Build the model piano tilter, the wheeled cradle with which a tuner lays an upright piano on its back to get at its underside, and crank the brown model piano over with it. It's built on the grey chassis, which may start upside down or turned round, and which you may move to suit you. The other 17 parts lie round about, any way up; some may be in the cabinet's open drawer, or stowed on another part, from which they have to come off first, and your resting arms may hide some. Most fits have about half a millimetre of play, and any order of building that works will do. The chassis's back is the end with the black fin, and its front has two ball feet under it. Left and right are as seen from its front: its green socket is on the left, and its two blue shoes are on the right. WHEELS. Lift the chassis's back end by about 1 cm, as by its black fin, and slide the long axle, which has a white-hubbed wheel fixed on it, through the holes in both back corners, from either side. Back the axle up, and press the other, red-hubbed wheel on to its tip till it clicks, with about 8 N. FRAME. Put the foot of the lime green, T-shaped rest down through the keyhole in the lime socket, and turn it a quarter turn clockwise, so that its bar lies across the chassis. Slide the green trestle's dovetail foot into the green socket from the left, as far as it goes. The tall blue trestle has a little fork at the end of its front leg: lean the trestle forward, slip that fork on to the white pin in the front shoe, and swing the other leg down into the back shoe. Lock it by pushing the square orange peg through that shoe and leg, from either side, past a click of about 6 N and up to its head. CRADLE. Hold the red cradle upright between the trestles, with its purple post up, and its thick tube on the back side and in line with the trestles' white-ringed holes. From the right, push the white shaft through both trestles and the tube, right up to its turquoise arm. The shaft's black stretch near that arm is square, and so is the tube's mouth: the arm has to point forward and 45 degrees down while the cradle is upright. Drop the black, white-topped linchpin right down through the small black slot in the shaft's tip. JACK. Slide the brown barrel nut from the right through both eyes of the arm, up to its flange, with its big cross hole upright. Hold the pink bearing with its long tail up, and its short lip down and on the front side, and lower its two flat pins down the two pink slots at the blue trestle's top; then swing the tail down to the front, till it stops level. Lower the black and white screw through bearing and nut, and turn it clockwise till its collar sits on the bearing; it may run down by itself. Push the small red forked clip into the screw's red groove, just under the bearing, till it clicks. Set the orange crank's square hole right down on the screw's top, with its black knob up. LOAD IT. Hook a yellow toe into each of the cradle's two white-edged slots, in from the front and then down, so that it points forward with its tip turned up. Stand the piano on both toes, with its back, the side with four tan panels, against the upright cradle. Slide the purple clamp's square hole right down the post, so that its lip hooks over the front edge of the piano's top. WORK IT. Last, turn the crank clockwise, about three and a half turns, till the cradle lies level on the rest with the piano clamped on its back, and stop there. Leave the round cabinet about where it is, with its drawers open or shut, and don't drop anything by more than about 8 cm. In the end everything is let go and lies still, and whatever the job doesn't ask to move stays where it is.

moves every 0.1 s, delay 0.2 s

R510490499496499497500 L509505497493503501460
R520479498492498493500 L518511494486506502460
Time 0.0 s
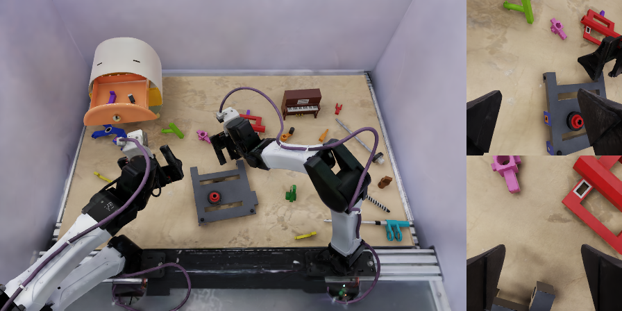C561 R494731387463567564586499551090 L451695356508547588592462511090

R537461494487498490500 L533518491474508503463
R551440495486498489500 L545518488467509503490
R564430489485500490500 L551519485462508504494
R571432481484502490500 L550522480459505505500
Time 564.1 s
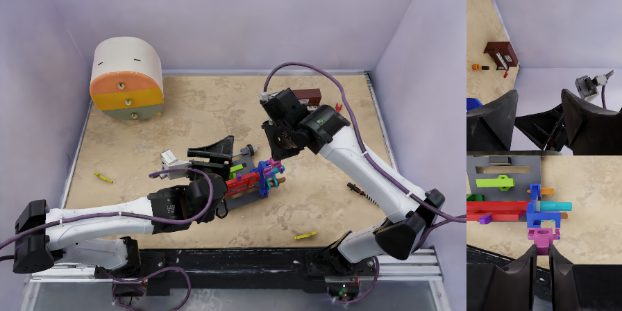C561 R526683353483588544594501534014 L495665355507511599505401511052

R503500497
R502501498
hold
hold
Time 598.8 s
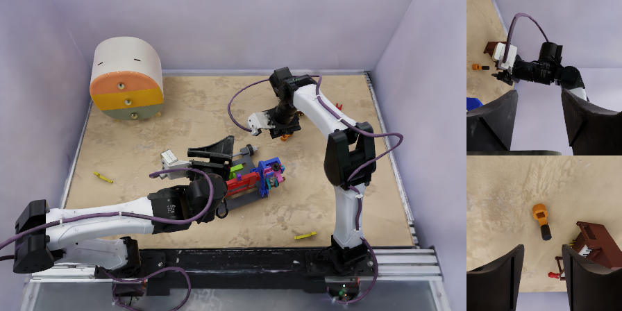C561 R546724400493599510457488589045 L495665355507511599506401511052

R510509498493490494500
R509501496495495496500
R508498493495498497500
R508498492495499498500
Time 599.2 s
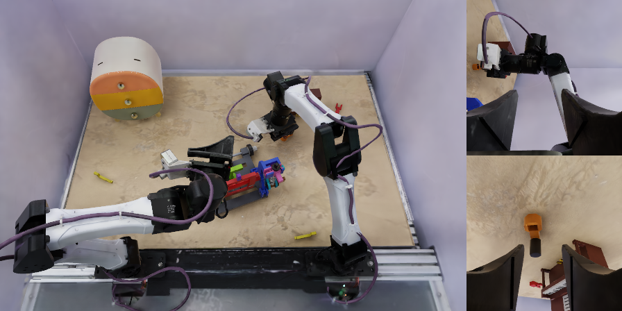C561 R547730404498600505445494583045 L495665355507511599506401511052

R508498492495500498500
R508500492495500498500
R507501492496500499500
R506501494497501499500
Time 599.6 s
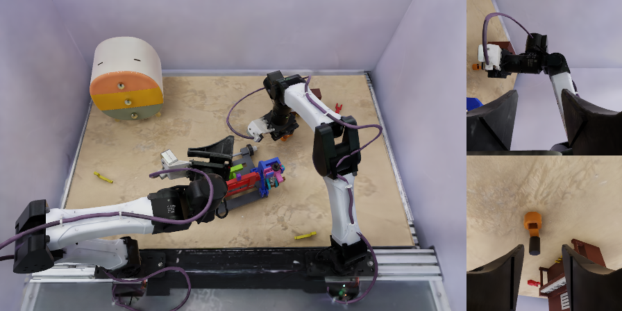C561 R547729403499600504444496582045 L495665355507511599506401511052

R504501497
R503501498
hold
hold
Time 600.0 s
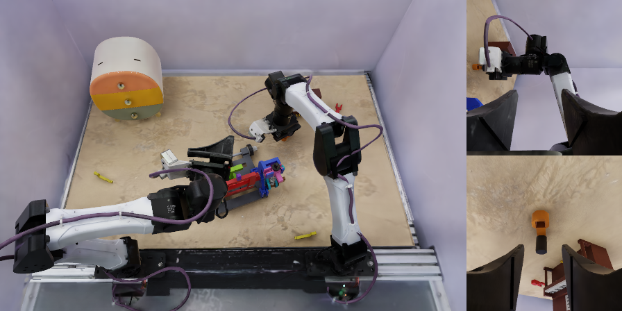C561 R549729402500600502444499583045 L495665355507511599506401511052

hold
R499508500499500502500
R499515500498500503500
R499515500498500503500
R498519499498499504500
R496519498498498505500
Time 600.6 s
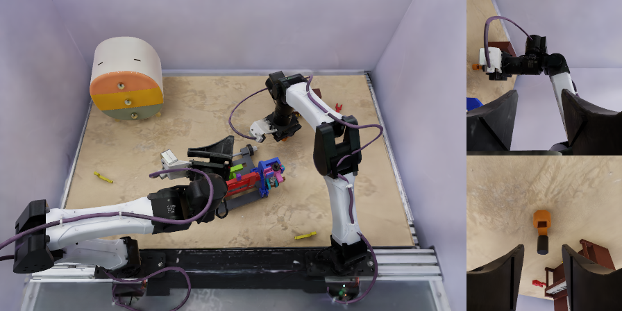C561 R550730402500600501444499583045 L495665355507511599506401511052

R494518499498498506500
R494516500499498506500
R493514501499499505500
R494515499499499505500
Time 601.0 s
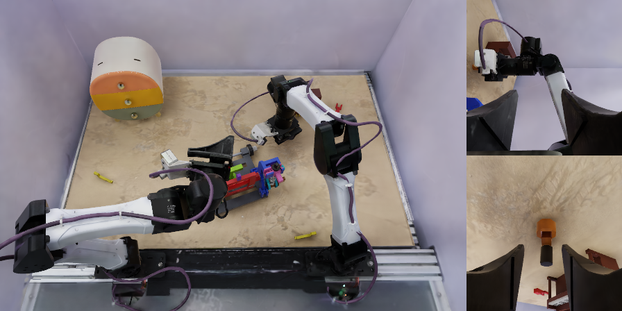C561 R550734401499600499444501583045 L495665355507511599506401511052

R494514500499499505500
R494515499499499505500
R494512499499499505500
R494510499499499504500
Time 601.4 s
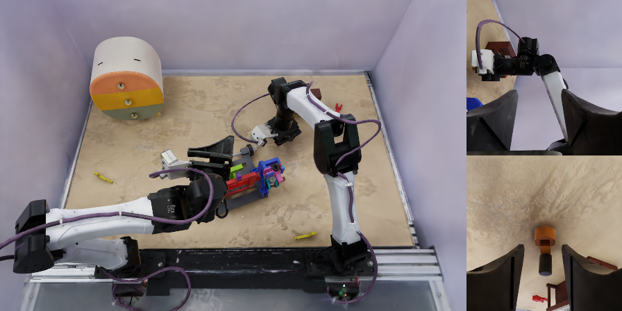C561 R550737401497600498444500583045 L495665355507511599506401511052

R494507499499499504500
R494506499499499504500
R495505499499499503500
R495504499499499503500
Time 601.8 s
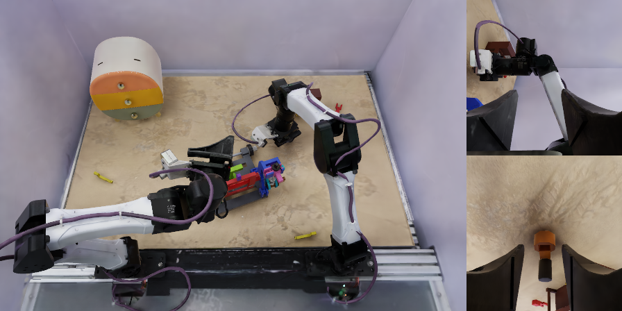C561 R550739401496600497444500583045 L495665355507511599506401511052

R496504499
R497503499
R498502499
hold
